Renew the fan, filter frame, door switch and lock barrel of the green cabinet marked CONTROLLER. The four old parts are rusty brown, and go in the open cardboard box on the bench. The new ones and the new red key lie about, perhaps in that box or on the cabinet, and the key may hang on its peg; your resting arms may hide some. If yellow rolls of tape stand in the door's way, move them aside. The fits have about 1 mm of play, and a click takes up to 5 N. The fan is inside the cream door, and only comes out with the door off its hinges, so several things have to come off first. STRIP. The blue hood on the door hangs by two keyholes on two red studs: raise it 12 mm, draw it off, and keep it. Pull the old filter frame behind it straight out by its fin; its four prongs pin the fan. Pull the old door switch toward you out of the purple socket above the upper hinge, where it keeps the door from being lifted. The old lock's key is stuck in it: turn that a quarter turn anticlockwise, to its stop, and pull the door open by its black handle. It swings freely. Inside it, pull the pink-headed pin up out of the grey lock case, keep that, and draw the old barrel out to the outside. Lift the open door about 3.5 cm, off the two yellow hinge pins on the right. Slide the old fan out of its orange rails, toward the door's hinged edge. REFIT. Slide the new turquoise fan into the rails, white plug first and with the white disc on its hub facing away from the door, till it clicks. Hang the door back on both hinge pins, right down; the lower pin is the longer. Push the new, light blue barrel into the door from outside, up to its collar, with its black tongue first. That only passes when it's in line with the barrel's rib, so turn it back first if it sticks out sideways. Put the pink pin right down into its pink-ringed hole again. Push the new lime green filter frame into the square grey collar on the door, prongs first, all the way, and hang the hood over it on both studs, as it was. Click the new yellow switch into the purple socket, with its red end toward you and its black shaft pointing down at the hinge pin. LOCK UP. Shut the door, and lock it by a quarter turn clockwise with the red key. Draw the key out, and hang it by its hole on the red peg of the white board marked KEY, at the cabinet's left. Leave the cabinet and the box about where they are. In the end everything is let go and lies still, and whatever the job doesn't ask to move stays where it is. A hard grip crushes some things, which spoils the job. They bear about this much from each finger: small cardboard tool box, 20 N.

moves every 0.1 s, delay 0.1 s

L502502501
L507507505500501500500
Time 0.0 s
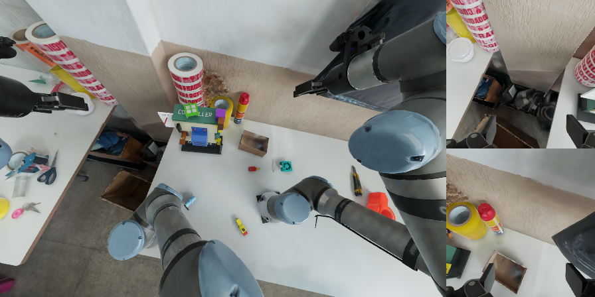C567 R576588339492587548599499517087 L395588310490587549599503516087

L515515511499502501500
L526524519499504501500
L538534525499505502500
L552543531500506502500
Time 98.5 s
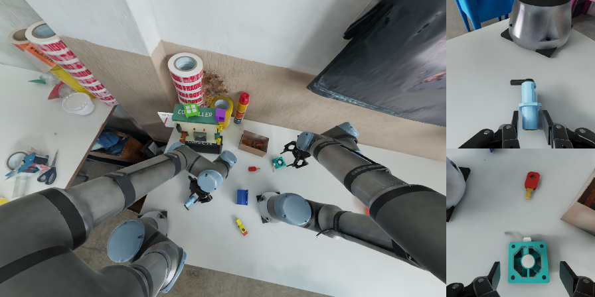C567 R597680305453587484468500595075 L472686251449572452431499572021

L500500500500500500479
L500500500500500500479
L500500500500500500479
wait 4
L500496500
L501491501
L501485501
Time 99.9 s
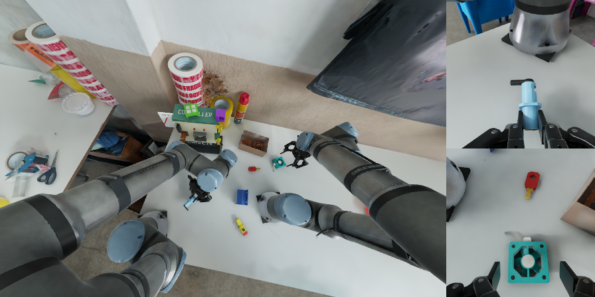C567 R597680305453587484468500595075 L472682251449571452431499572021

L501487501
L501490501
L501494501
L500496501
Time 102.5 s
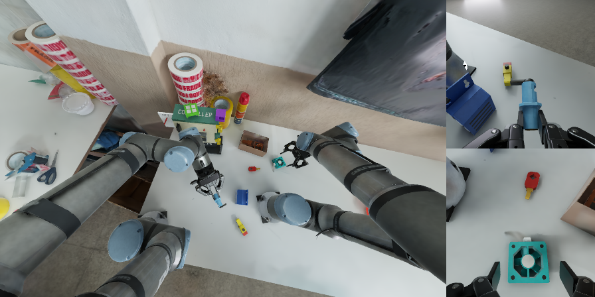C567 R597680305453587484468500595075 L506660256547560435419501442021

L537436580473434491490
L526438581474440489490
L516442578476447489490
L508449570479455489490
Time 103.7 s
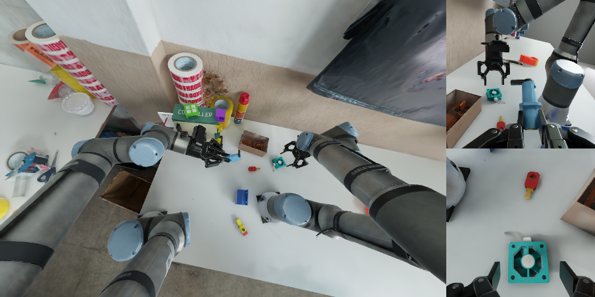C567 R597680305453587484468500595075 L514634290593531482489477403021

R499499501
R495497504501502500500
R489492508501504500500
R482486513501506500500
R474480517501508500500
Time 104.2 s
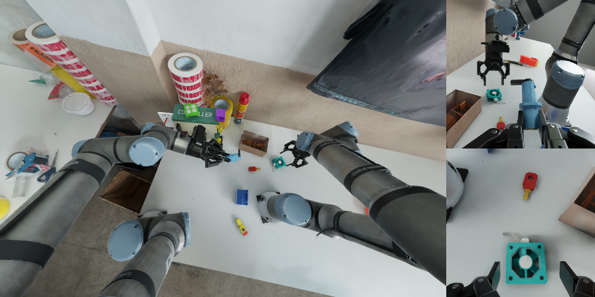C567 R595678307452587486471500596075 L514634290594530482489476403021

R465473521502510500500
R457467523502512501500
R449461524502514503500
R442455522502515505500
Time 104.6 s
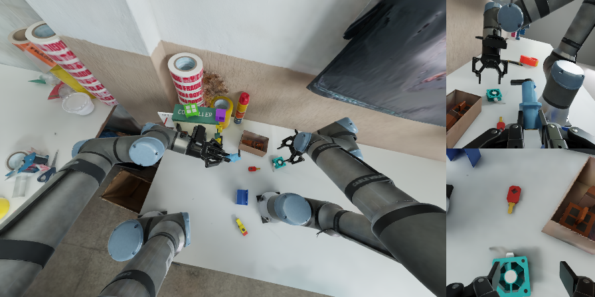C567 R586671313451587492480498598075 L514634290594530482489476403021

R435450519501515507500
R430445514500516509500
R425442508499515510500
R423439501498515512500
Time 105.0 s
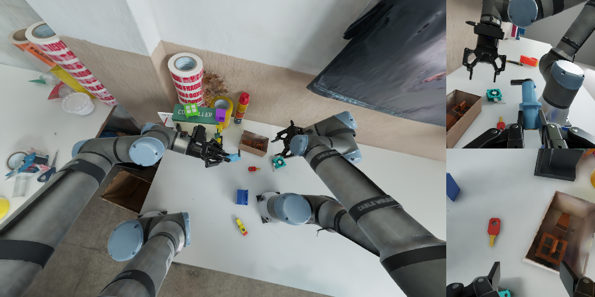C567 R571660316446584499492496600075 L514634290594530482489476403021

R422436493496514514500
R423435485495513516500
R426435477493511517500
R430436470491509517500
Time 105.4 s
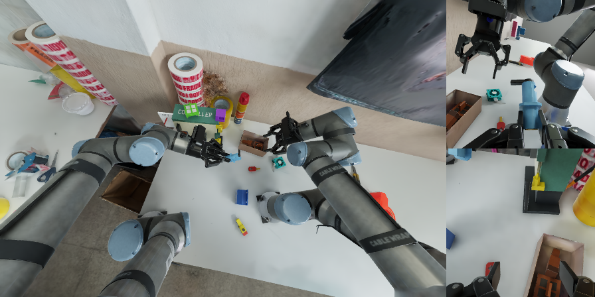C567 R551643314435576503505500600075 L514634290594530482489476403021

R435438464490507517500
R442442460489506516500
R449446458488504515500
R456451458488503514500
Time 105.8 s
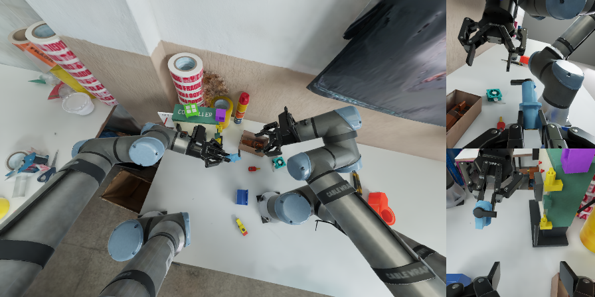C567 R536628305426567501510510599075 L514634290594530482489476403021

R464457460488502513500
R471464464490501511500
R478471470491500509500
R485480477493500506500
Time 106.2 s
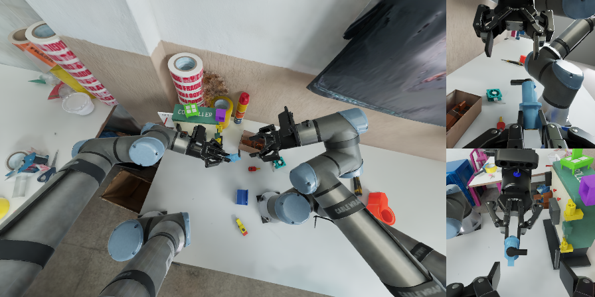C567 R529620297420560497510518598075 L514634290594530482489476403021

R491487485496500504500
R495493491497500502500
R498497495
R499499498
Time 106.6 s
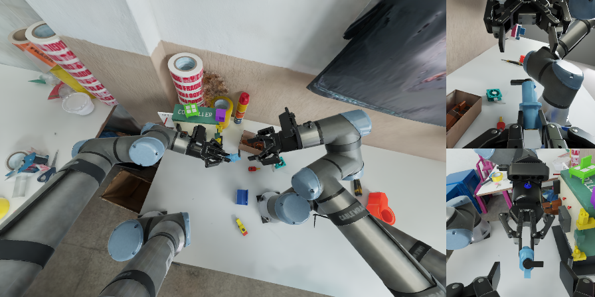C567 R527616293418557494509522597075 L514634290594530482489476403021

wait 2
R496504499
R491507500
R487511500500500500460
R484513501499500499460
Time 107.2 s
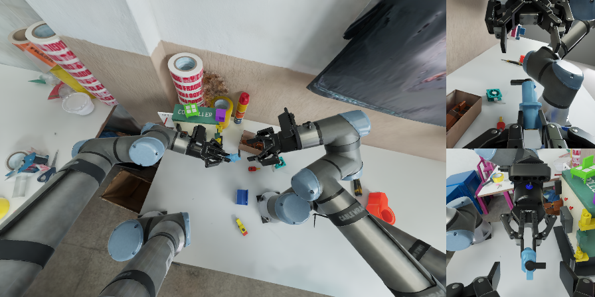C567 R526617293418557494509523597075 L514634290594530482489476403021

R484513501499500499460
R483513501
R482514501499501500463
R485511501500501500479
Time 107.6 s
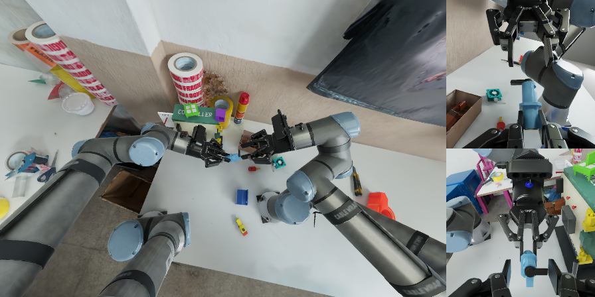C567 R522620293419558493509524597035 L514634290594530482489476403021

R486511501500501500494
R486511501500501500494
R488510501
R489509501
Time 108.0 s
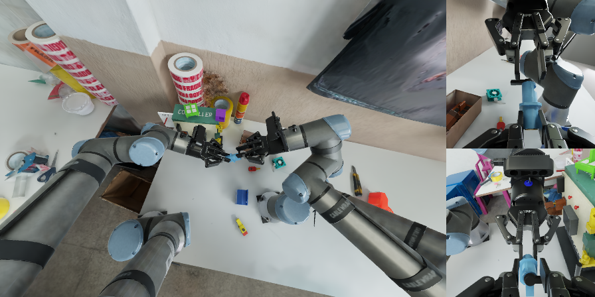C567 R518623293418557494510524597029 L514634290594530482489476403021

R492506500
R495504500
R499504500
R502505500
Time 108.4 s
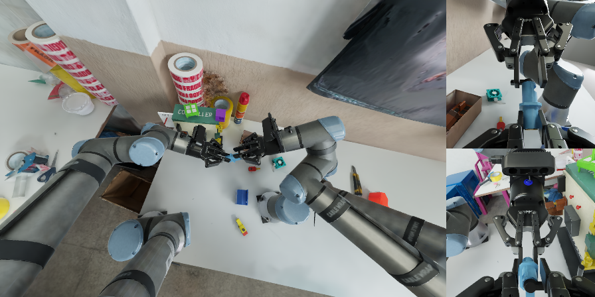C567 R516624293418557494510524597029 L514634290594530482489476403021

R505508499
R506509498
R506509498
R506508497
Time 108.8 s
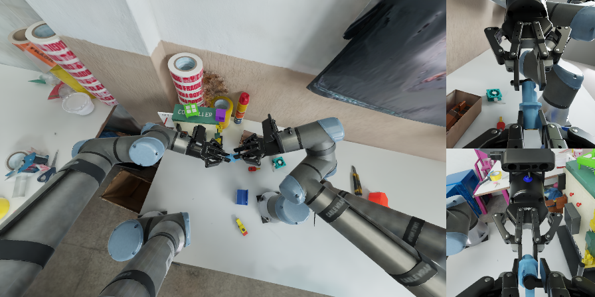C567 R517626293418558494510524597029 L514634290594530482489476403021

R506508497
R506508498
R505507498
R505507499
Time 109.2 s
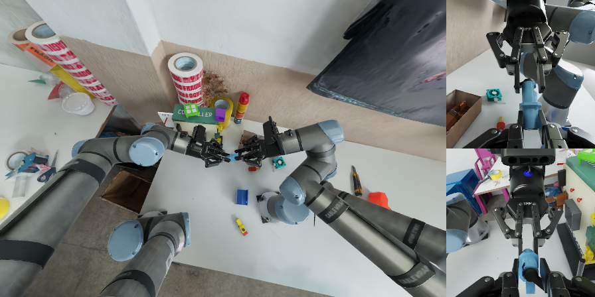C567 R519627292418558494510524597029 L514634290594530482489476403021

R505506499
R505506499
R505506498
R504505498
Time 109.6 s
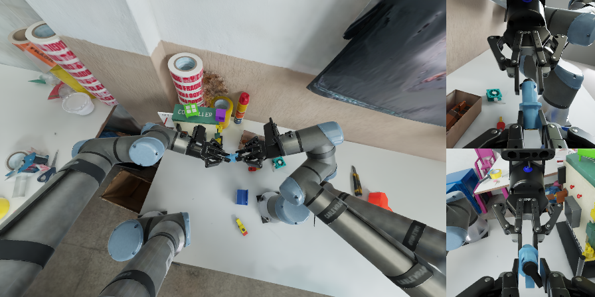C567 R520629292418558494510524597029 L514634290594530482489476403021

R504505498
R504505499
R503504499
R503504499
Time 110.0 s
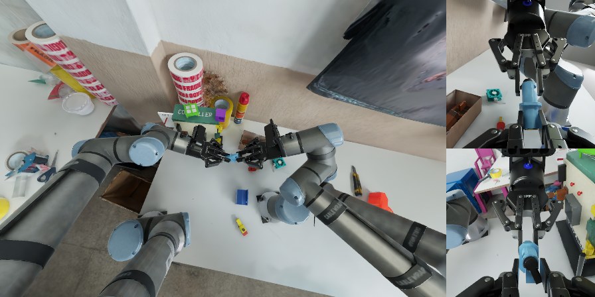C567 R521630291418557494510524597029 L514634290594530482489476403021

R503504499
R503504499
R503504499
R503503499
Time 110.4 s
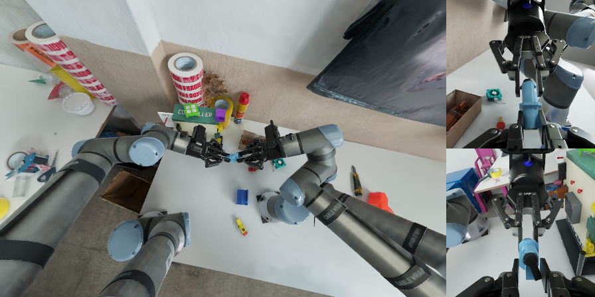C567 R521631291418557494510524597029 L514634290594530482489476403021

R503503500
R503503500
R503504500
R503504499
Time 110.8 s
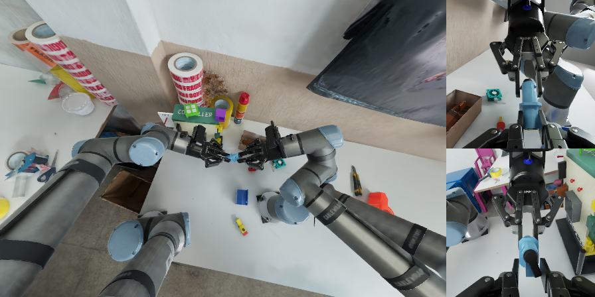C567 R522631291418557494510524597029 L514634290594530482489476403021

R502504499
R502503499
R501502500
R501501500500500500470
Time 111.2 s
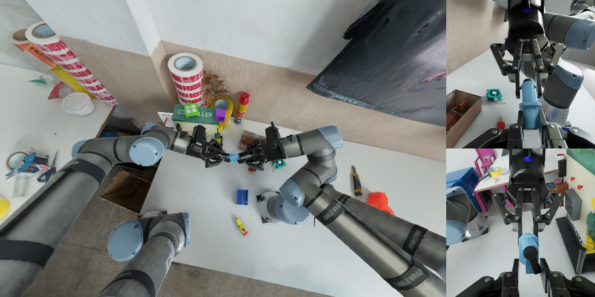C567 R522632290418558494510524597029 L514634290594530482489476403021

R501500500500500500470
R500500500500500500470
hold
R500500500500500500479
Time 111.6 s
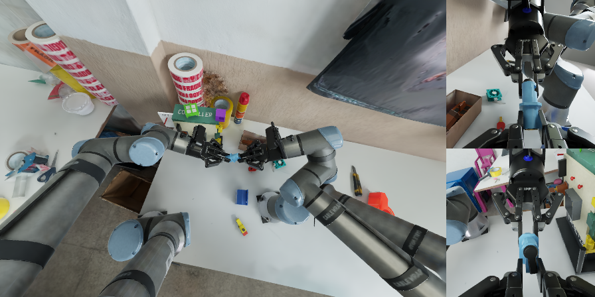C567 R523632290418558494510524597011 L514634290594530482489476403021

R500500500500500500488
R500500500500500500488
R500500500500500500488
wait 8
R500500500500500500522
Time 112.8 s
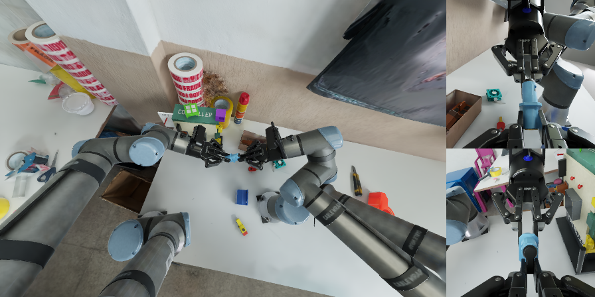C567 R523632290418558494510524597011 L514634290594530482489476403021

R500500500500500500522
R500500500500500500522
R500500500500500500522
R500500500500500500519
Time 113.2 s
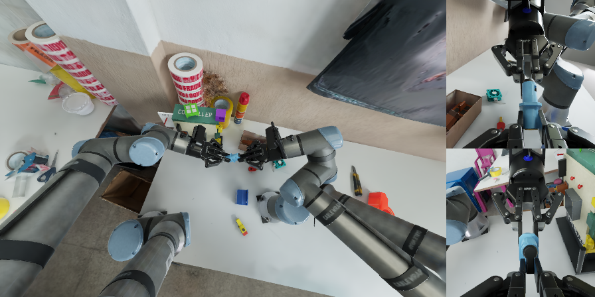C567 R523632290418558494510524597031 L514634290594530482489476403021

hold
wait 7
R505496501
R509493501
R510492502
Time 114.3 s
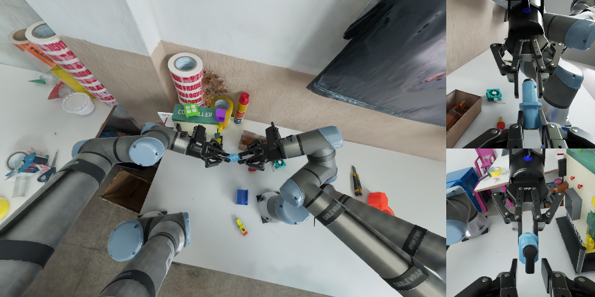C567 R523632290419558494510524597033 L514634290594530482489476403021

R512489502
R515488502
R517487502
R516487501
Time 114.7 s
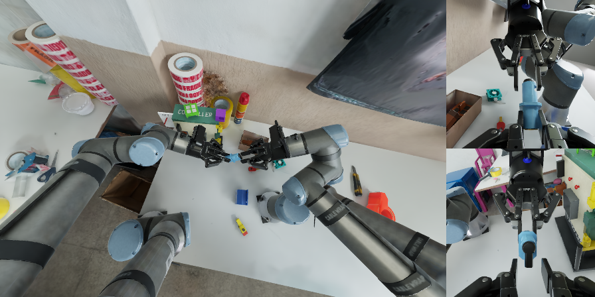C567 R527630291419558494510524597033 L514634290594530482489476403021

R516487501
R517486501
R513488501
R510491500
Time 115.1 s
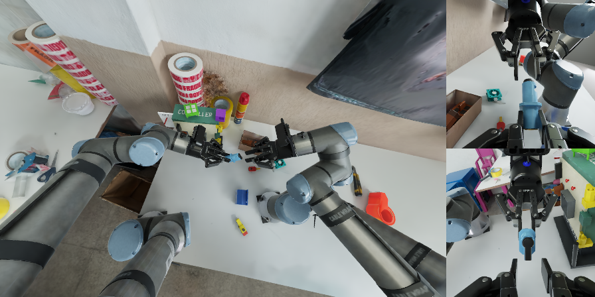C567 R531627291419558494510524597033 L514634290594530482489476403021

R506494500
R503496500
R501498500
R500498501
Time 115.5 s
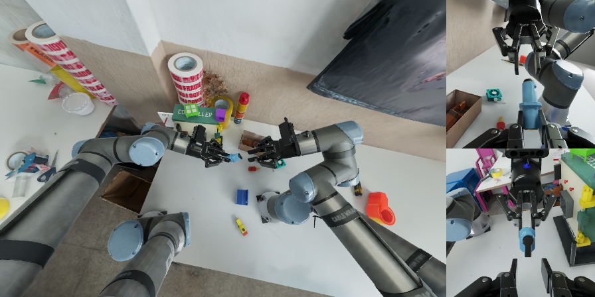C567 R532626291418558494510524597033 L514634290594530482489476403021

hold
hold
hold
hold
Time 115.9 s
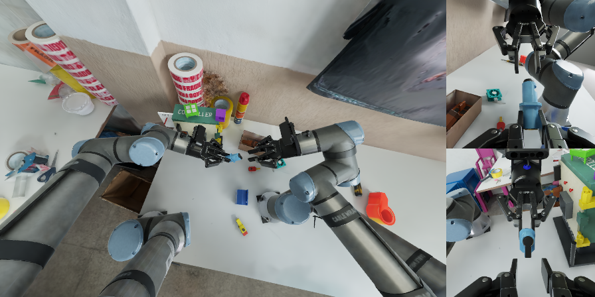C567 R532626291418557494510524597033 L514634290594530482489476403021

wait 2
R502497502500502500500
R508487507499505499500
R518472514499510497500
R530454519498517495500
R543437521497522493500
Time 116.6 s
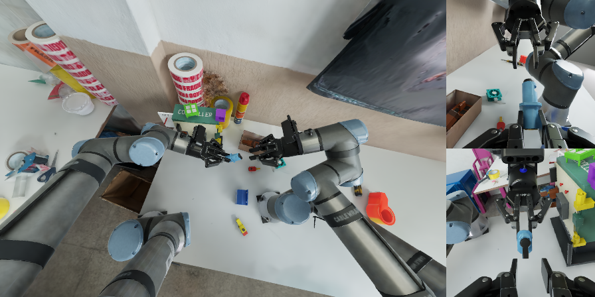C567 R534622294419559498515525596033 L514634290594530482489476403021

R554423516496527492500
R563414507495530492500
R568411493495532492500
R567414480495532492500
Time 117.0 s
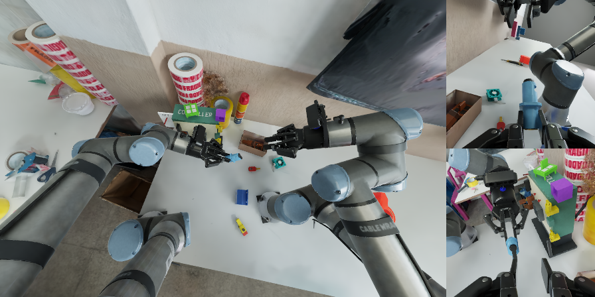C567 R549600298425565516541526587033 L514634290594530482489476403021

R561422470495530493500
R551435466495525494500
R538452469496519496500
R524469477498513497500
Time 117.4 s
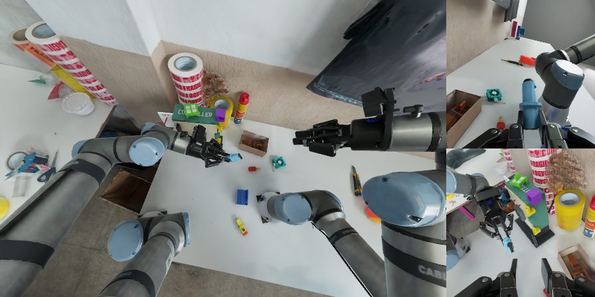C567 R561585292433569528559526576033 L514634290594530482489476403021

R514482485499507498500
R507491491499504499500
R504496495
R502498497
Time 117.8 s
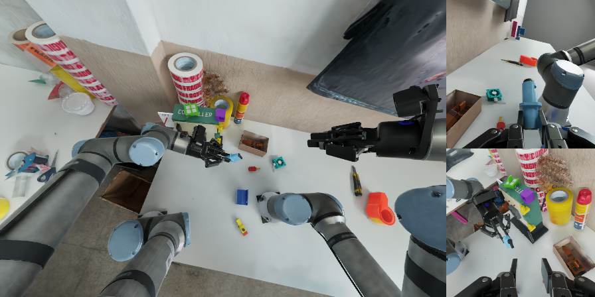C567 R564581289436570531564526572033 L514634290594530482489476403021

R501499498
hold
hold
hold
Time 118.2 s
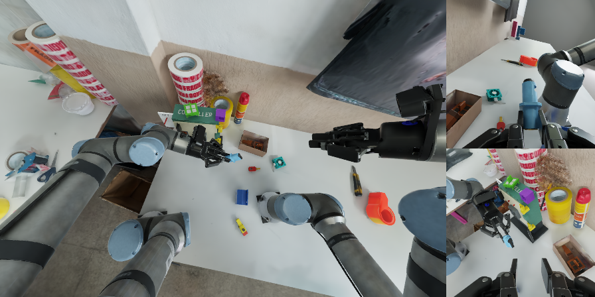C567 R564580289436570531564527572033 L514634290594530482489476403021

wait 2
L502500498502503501490
L506501491508512504490
L512502482517525507490
L518505474527541510490
L523508468536557511490
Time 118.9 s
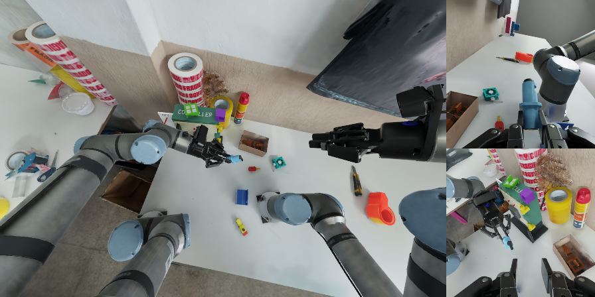C567 R564580288436570531564527572033 L516634287589536473478484404021

L526511467542570510490
L528513471546580509490
L530514478547585506490
L533513486545585504490
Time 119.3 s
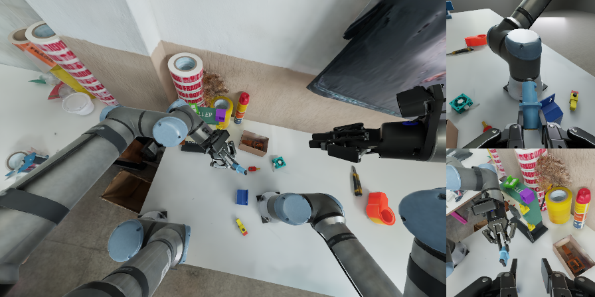C567 R564580289436570531564527572033 L522637280559559445428509432021

L535511493540580502490
L534508498533570501490
L529505501524553500490
L520503501515535500490
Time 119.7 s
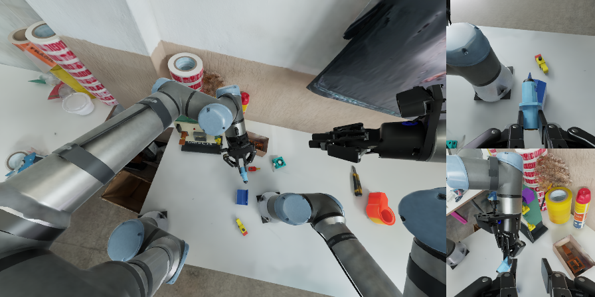C567 R564580289436570531564527572033 L530639278520579441402520494021

L513501501509521500490
L507501501504511500490
L504500501502505500490
hold
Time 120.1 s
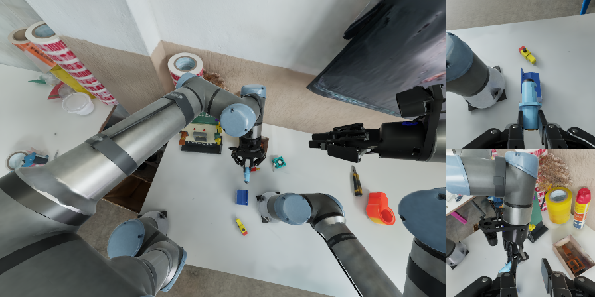C567 R564580289436570531564527572033 L533640278510583445403519512021

hold
hold
L498505501501503501490
L493519506502512504490
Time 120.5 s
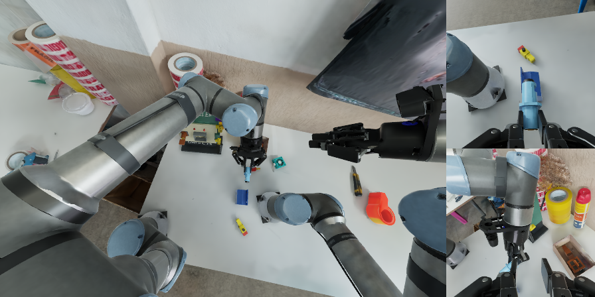C567 R564581289436570531564527572033 L534640278509583445403519513021

L486538514503525508490
L480559524503540513490
L475575535503553517490
L473585543501563520490
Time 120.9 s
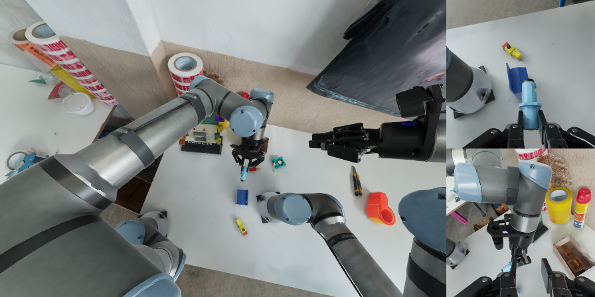C567 R564581289436570531564527572033 L530650282490584447407511536021

L475588550498568521490
L480583551495567521490
L486571548493560520490
L492554538494547516490
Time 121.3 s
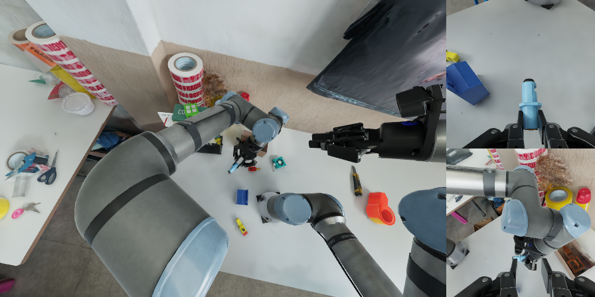C567 R564581289436570531564527572033 L523672295446577465444498583021

L496535526495531511490
L498521515497518507490
L499511508498509504490
L499505503499504502490
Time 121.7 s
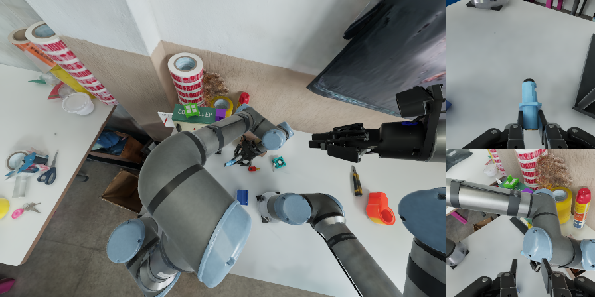C567 R564581289436570531564527572033 L523679300435572475462498593021

L499502501
hold
hold
hold
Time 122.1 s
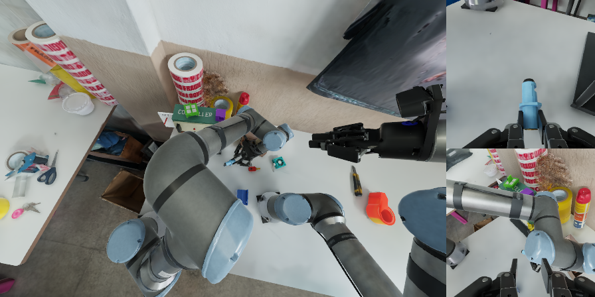C567 R564581289436570531564527572033 L523679300434571476463498593021

hold
L499506500
L499511500
L499517500
L499520500
L500518500
L500516500
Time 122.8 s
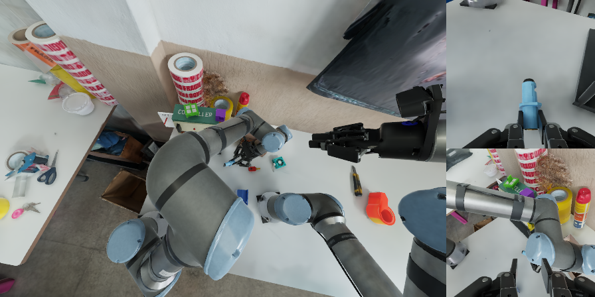C567 R564581289436570531564527572033 L523683300434571476463498593021

L500513500
L500511500
L500509500
L500506500500500500515
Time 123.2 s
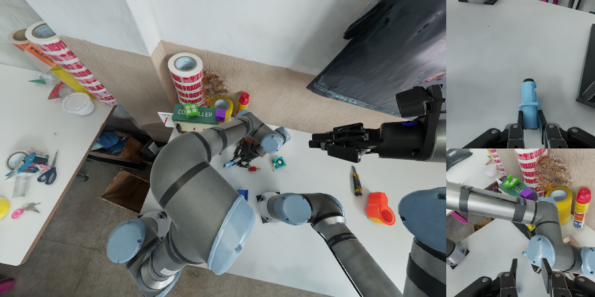C567 R564581289436570531564527572033 L523686300434571476463498593021

L500504500500500500515
L500503500500500500515
L500502500500500500515
L499502500500500500512
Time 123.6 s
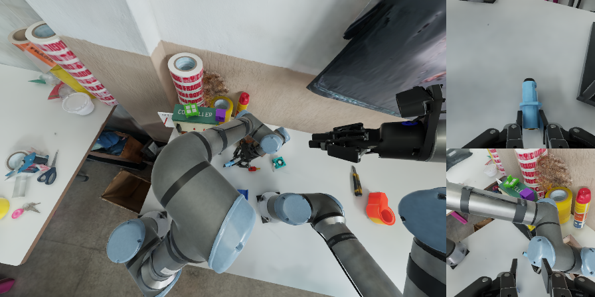C567 R564581289436570531564527572033 L523687300434571476463498593036

hold
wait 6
L503495501
L505490501
L508485502
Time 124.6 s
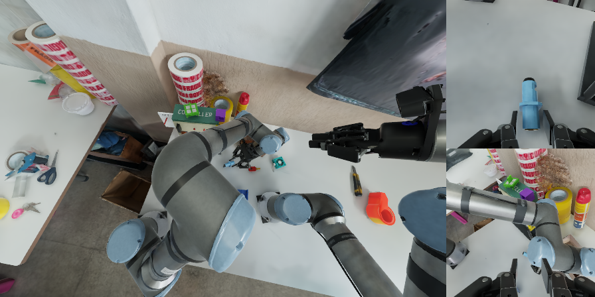C567 R564581289436570531564527572033 L523687300434571476463498593036

L510480503
L510481502
L509481502
L509482502
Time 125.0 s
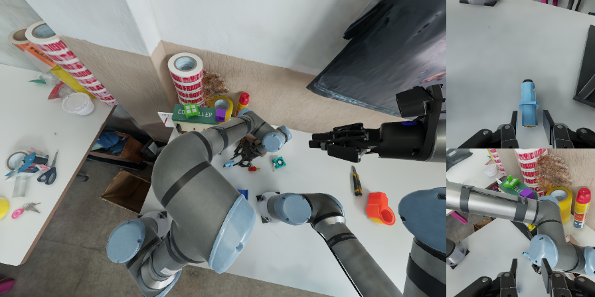C567 R564581289436570531564527572033 L524683301434571475463498593036

L507486501
L505490501
L504493500
L503496500
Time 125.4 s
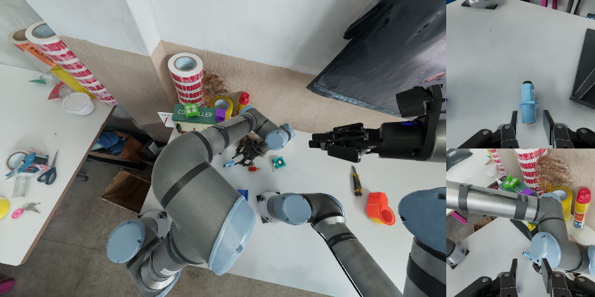C567 R564581289436570531564527572033 L526680301434571475463498593036

L502497500
hold
hold
hold
